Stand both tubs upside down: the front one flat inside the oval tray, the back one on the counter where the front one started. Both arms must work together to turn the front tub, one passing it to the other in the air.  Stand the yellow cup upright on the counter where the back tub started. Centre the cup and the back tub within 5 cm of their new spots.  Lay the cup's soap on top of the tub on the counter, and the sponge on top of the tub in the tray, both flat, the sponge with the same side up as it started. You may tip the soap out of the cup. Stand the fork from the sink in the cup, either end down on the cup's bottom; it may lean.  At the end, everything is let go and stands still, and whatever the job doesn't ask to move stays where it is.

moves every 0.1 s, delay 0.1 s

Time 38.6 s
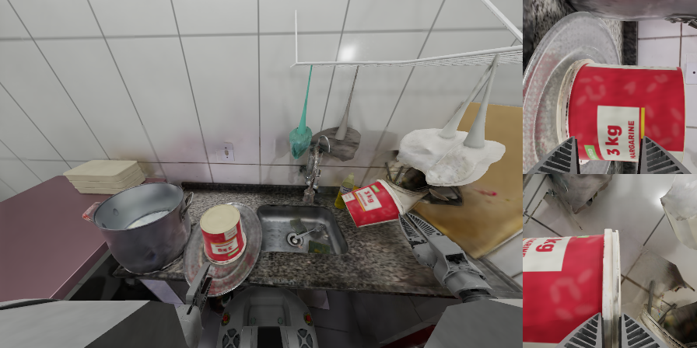C533 R634609347515504599585448489014e565592200 L457632307503530595501405530054e398557196 E500533

R494525492500501521490
R494525491500501521490
R495525490500501521490
R495524489500501521490
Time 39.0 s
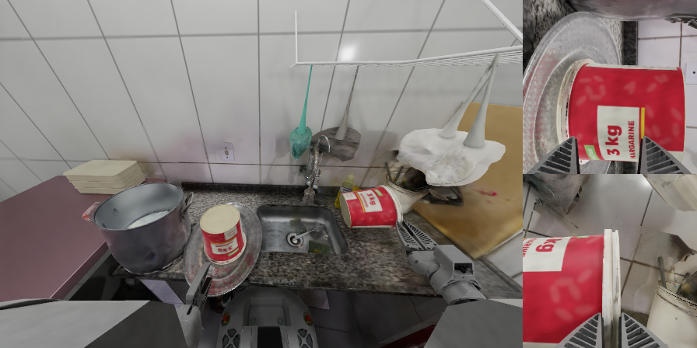C533 R632616343515506599596475487014e561591199 L457632307503530595501405530054e398557196 E500533

R495522488500500520490e500494491
R494521487500500520490e502493490
R495521486499500520490
R495519486499500521490
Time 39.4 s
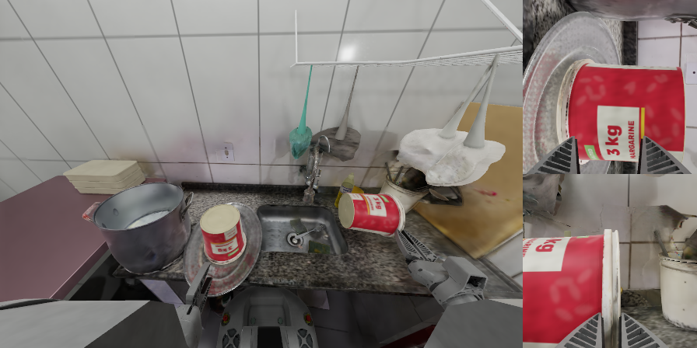C533 R631622339514509599599504486014e561589197 L457632307503530595501405530054e398557196 E500533

R496517484499501521490
R498514482499501520490
R498512482500501520490
R499511482500501520490
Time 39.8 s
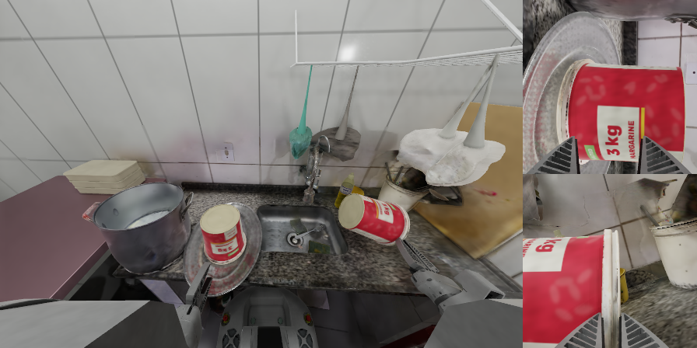C533 R630628331512513598592536484014e561586193 L457632307503530595501405530054e398557196 E500533

R498512483500501520490e507491488
R497512483500501520490e508491488
R495513485499500521490
R495512486500501521490
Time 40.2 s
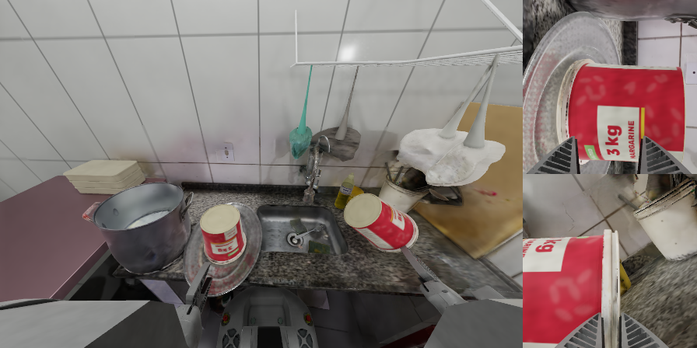C533 R631630326511514598579558483014e562584190 L457632307503530595501405530054e398557196 E500533

R496512488500502520490
R496512489500502520490
R496511489500502520490
R496511490500502520490
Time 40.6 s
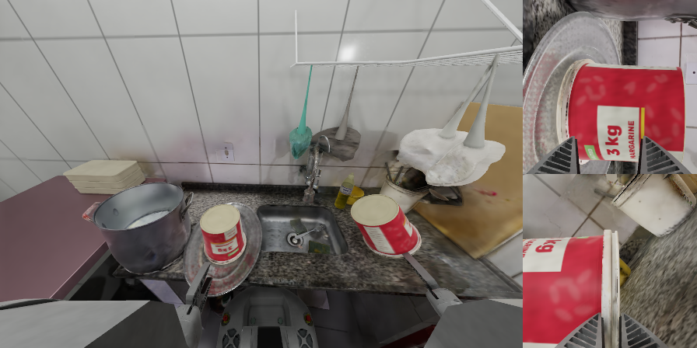C533 R630633321509516598559579482014e563582188 L457632307503530595501405530054e398557196 E500533

R496511491500503520490
R495511492500503520490
R495511492500503520490
R495511492500503521490
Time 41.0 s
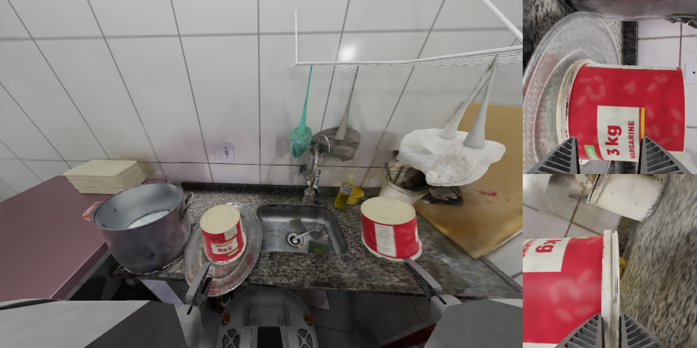C533 R629636318509517598533592481014e563582188 L457632307503530595501405530054e398557196 E500533

R495513491500503521490
R495514491500503520490
R496517494500502515490
R496518498500500509490
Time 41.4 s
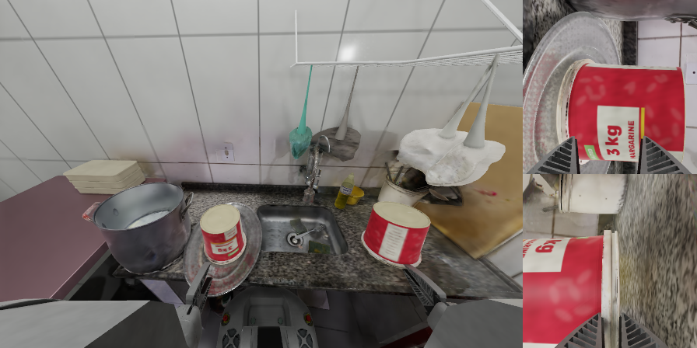C533 R628641314509519598503598480014e564582188 L457632307503530595501405530054e398557196 E500533

R496517500500500506490
R495509502500500504490
R496507502
R496508502
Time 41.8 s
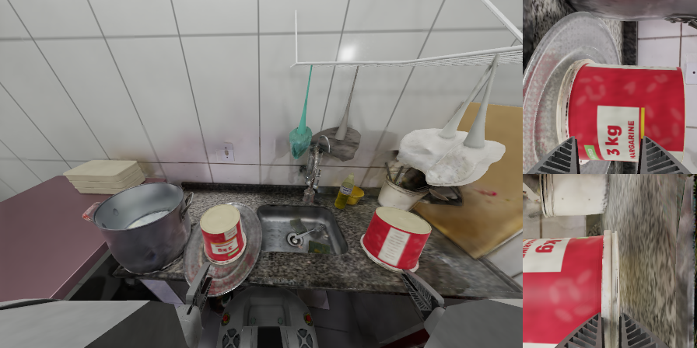C533 R628645314509520597498598480014e564583189 L457632307503530595501405530054e398557196 E500533

R495509503
R496508503
R497507502
R497506502
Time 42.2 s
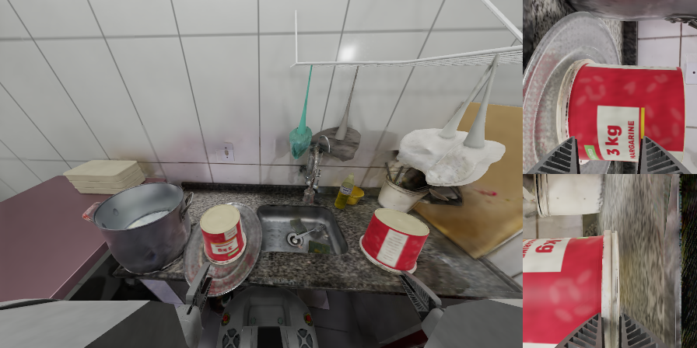C533 R628648314509520597498598480014e565584190 L457632307503530595501405530054e398557196 E500533

R496506502
R497507502
R497505502
R497502503
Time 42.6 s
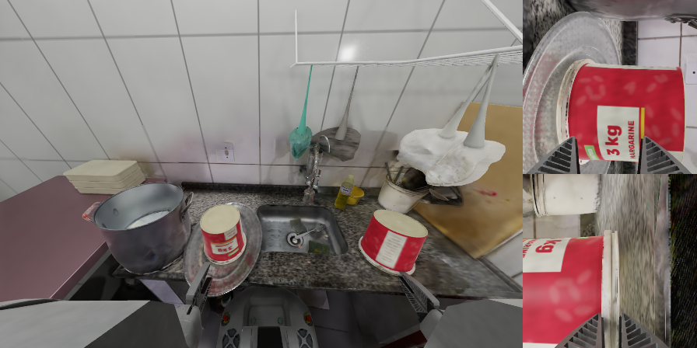C533 R628650314509520598498598480014e565585191 L457632307503530595501405530054e398557196 E500533

R497501502
R497501502
R497501502
R497501502
R498501502
hold
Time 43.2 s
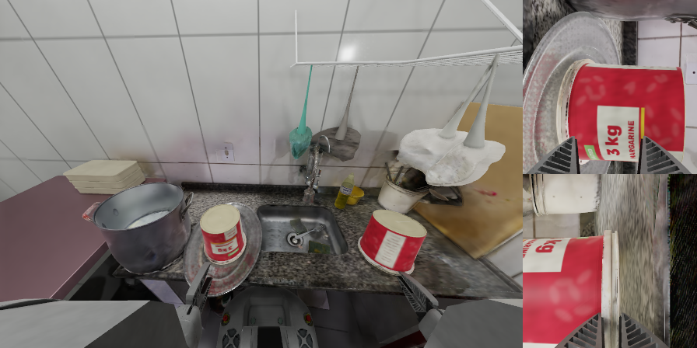C533 R627650314508520598498598480014e565585191 L457632307503530595501405530054e398557196 E500533

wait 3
R500500500500500500514
hold
R500499500500500500512
hold
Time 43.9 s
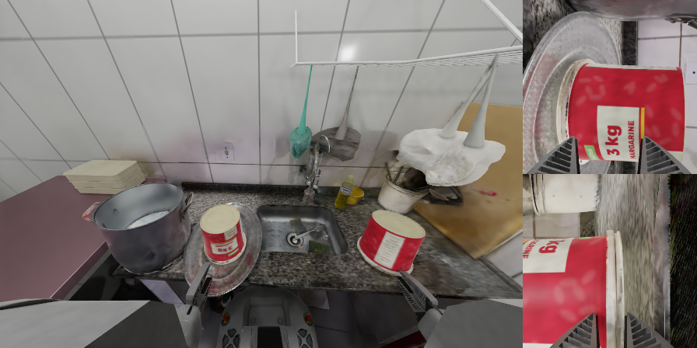C533 R627650314508520598498598480025e565585191 L457632307503530595501405530054e398557196 E500533

R499495489
R497490477
R499482472500500498500
R500476473500500497500
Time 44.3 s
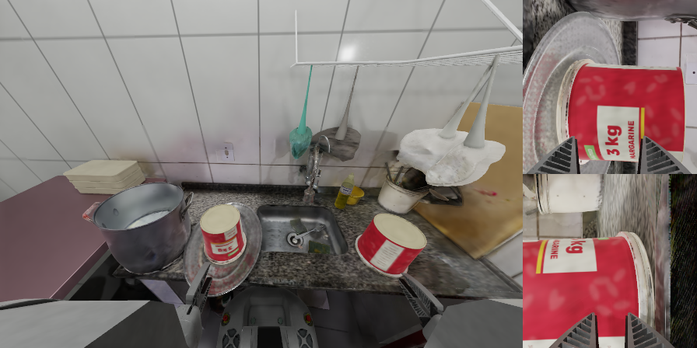C533 R626646309508520598499598481025e563581187 L457632307503530595501405530054e398557196 E500533

R503461483499500493505
R505447492498501490505
R507440499499501487507
R507440500499501487506
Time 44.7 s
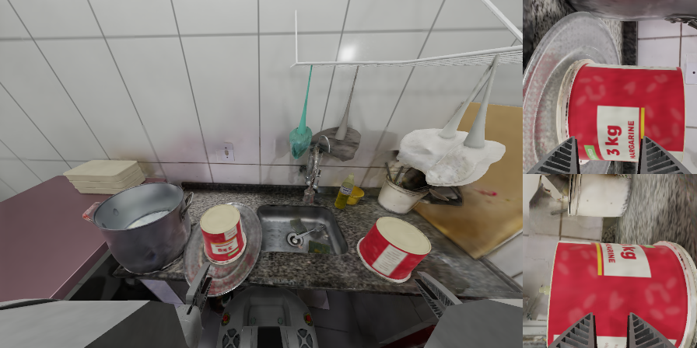C533 R628627306511519598512597480030e559572180 L457632307503530595501405530054e398557196 E500533

R507444510498502485507e493470481
R506446519497503484505e496472483
R503461526496503485505
R502474529496503487500
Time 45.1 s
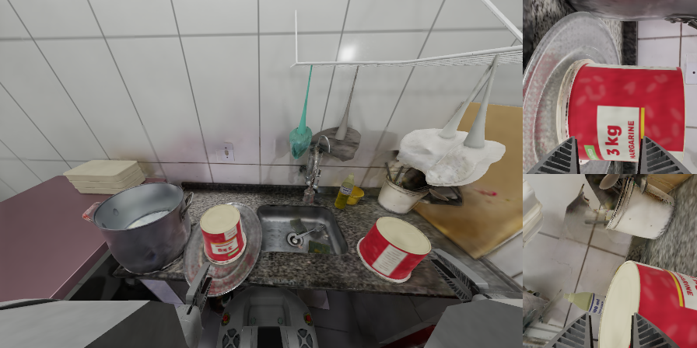C533 R630607313518520596531592476036e557565175 L457632307503530595501405530054e398557196 E500533

R502479531497502488500e505504502
R501483523499501492500e510500499
R500489525499501492500
R500494531497503490500
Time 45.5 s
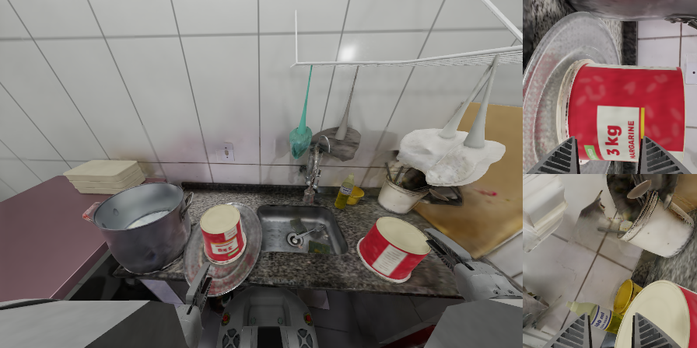C533 R630602323523521595543586471037e558567176 L457632307503530595501405530054e398557196 E500533

R500489538498503489500
R500488527499502492500e512514509
R500491527499502493500e514515510
R500496533498502491500
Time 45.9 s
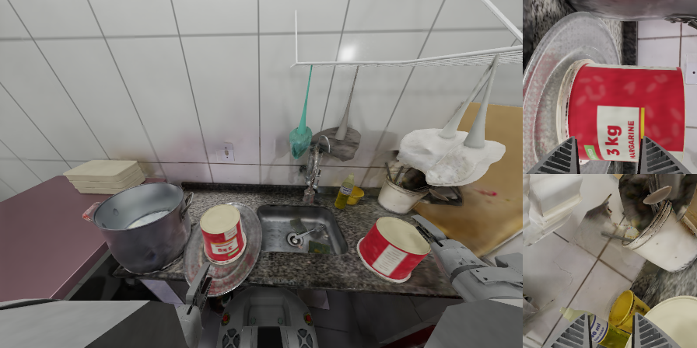C533 R630600333529521594551579467037e561574181 L457632307503530595501405530054e398557196 E500533

R499494539498502490500
R500494528499502493500
R501496528499502493500
R502501533497502492500
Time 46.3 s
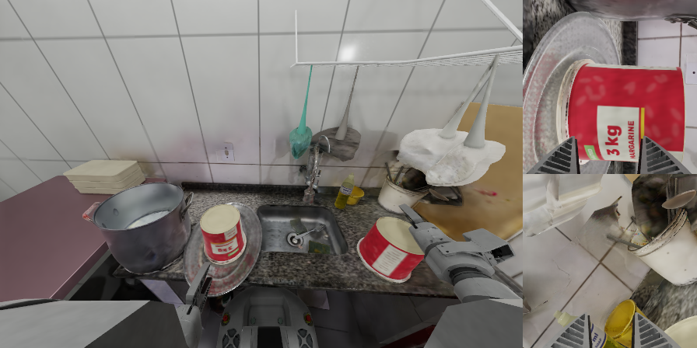C533 R630600345534520592559572463037e564582188 L457632307503530595501405530054e398557196 E500533

R501500538497502491500
R499499528499501493500
R500500528498501494500
R503504532496502493500
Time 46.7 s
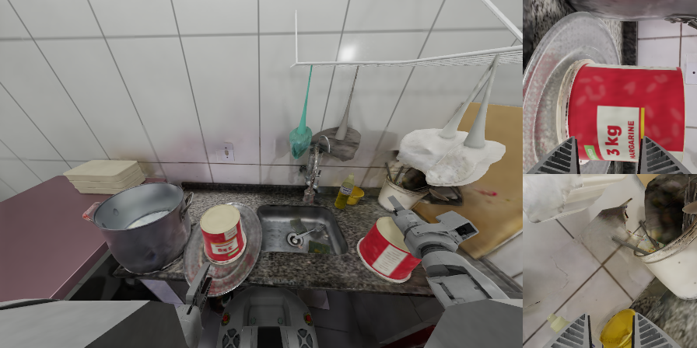C533 R630601359539520590566562458037e568592201 L457632307503530595501405530055e398557196 E500533

R502504538496502492500
R501502528498501494500
R502503527497501494500
R504509531495501494500
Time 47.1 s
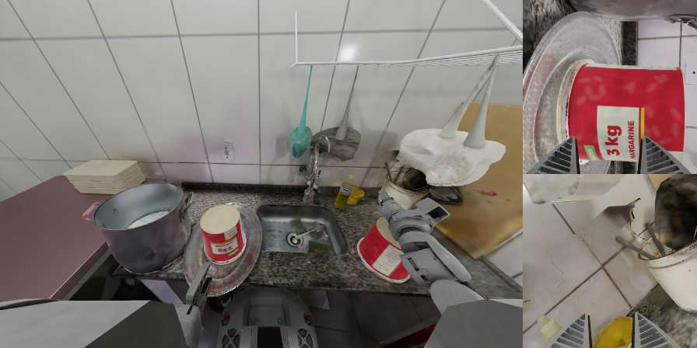C533 R630602369542520588570555454037e571598211 L457632307503530595501405530055e398557196 E500533

R505509537494500493500
R504505527496500495500
R505507525496500496500e504507530
R507513529494500495500e505507534
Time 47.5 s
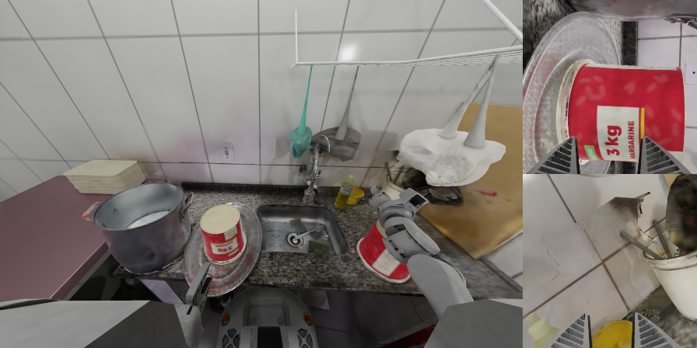C533 R632606382544523587574545450037e575602225 L457632307503530595501405530055e398557196 E500533

R508516534492500495500
R506509524495500496500
R508511522494499497500
R511520523492498498500
